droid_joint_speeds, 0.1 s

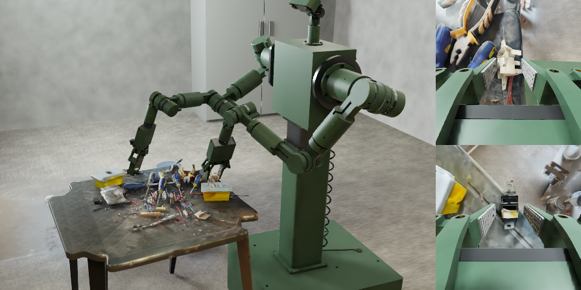R joints 155 -104 57 34 6 -90 -112, 636 -330 19, 26 -22 -94, -63 -78 0, 54. L joints -110 -118 151 -79 -15 84 20, 351 -132 25, 2 -50 -87, -100 -3 -1, 46. Camera 992 1674 860, -32 -88 -34, -94 34 0

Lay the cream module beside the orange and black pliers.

[0.00, 0.00, 0.00, 0.00, 0.00, 0.00, 0.00, 0.34, 0.00, 0.00, 0.00, 0.00, 0.00, 0.00, 0.00, 0.51]
